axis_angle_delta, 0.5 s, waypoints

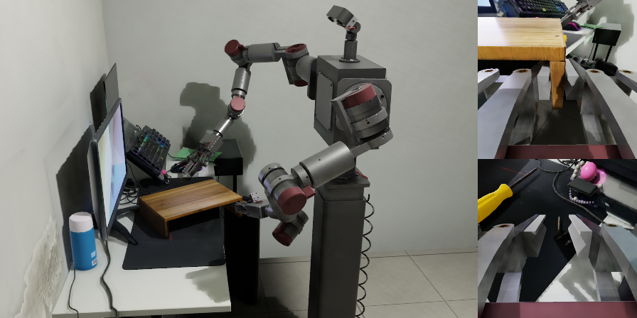R 505 -322 37, 61 55 -57, 67 -75 -1, 28. L 337 28 41, 46 -85 -26, -88 -47 0, 13. Camera 520 1773 856, -10 -93 -34, -99 11 0

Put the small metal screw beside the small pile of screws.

right position: -0.9 -1.0 3.9; rotation: -0.89 0.33 0.31 0.1; gripper: 3.0
left position: 0.0 0.0 0.0; rotation: 0.42 -0.86 -0.30 0.1; gripper: 0.0
